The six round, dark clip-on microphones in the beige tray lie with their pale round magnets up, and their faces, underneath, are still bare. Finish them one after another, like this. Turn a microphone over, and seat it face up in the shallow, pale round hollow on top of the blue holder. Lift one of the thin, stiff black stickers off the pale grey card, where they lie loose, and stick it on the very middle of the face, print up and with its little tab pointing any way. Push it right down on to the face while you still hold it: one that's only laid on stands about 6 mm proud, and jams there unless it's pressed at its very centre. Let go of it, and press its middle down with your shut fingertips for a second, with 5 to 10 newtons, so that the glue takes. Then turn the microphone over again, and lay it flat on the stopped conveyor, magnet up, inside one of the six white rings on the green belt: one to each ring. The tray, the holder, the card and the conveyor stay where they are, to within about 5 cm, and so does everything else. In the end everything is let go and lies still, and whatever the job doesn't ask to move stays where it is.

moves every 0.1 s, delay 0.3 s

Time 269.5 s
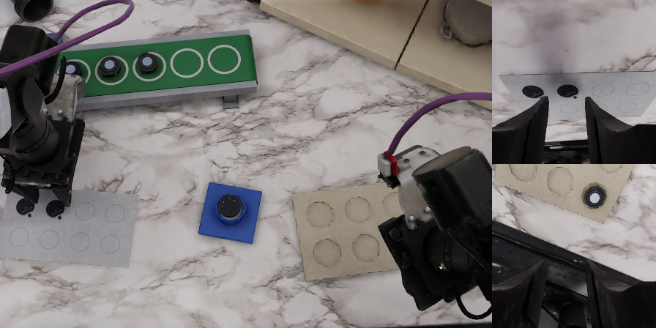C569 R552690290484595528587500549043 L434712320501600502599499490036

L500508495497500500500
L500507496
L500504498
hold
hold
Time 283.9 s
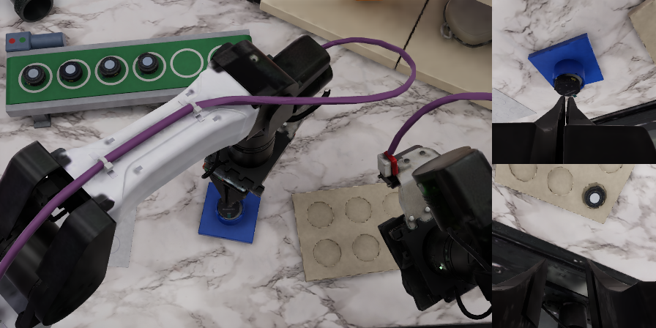C569 R552690290484595528587500549043 L496703318499600499584500445000

L499522498
L499518498
L500517498
L499517498
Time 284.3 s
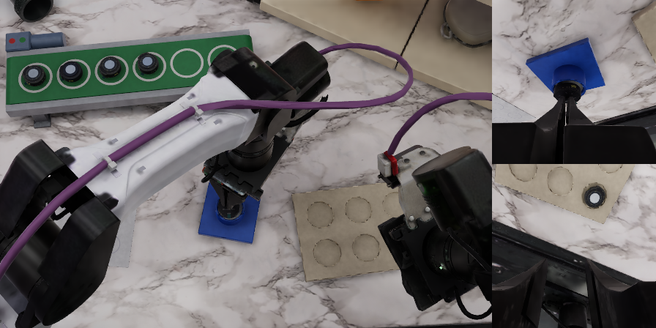C569 R552690290484595528587500549043 L495706317500600499584500445000

L499517498
L499517498
L499517498
L499517498
L499517498
L499517498
L499517498
L499517498
L500517498
L499512498
L499507498
L499501498
L500495498
L492485498501502499500
L485475498502503497500
R498500501 L471471497505506495500
R495500503 L459467497507508493500
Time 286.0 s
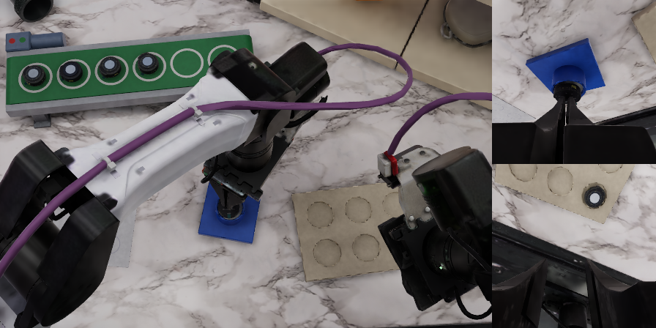C569 R552690290484595528587500549043 L495705317500600499584500445000

R493500504 L453470498508509492500
R488501506500501500500 L455476502509511490500
R483500509 L458484502509512490500
R480498512502503501500 L459489501508513490500
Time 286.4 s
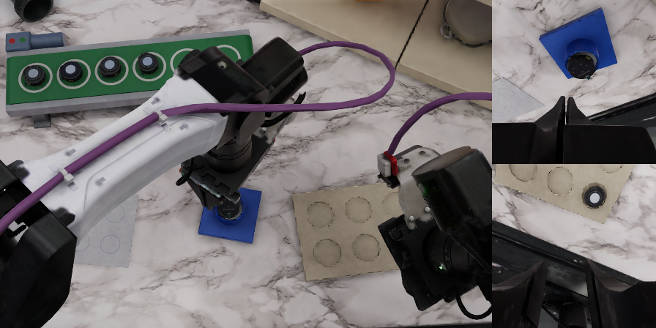C569 R552690290484595528587500549043 L487698315502600502581499442000

R472496519503504501500 L460490501508514490500
R466495524504506501500 L461490501509514489500
R460496526504506501500 L462491500509514489500
R458497527504508501500 L462492499509515488500
